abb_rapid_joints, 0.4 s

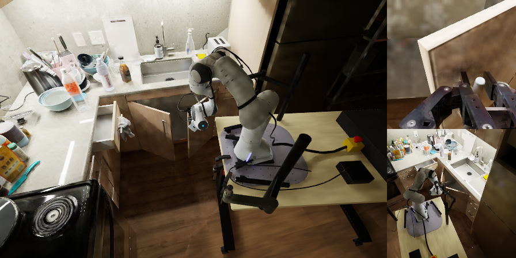R joints -44 58 -7 -120 -147 127 5, 512 274 -185, 86 11 -51, 13 -99 0, 26. Camera -673 349 881, 70 -4 -72, -5 -100 0
MoveAbsJ [-44.0,57.8,-6.8,-119.5,-147.4,126.6,5.4], vmax, fine, tool0;
g_MoveTo 26.3;

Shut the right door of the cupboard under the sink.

MoveAbsJ [-45.3,65.8,-6.4,-102.0,-143.9,131.5,-1.5], vmax, fine, tool0;
g_MoveTo 46.6;
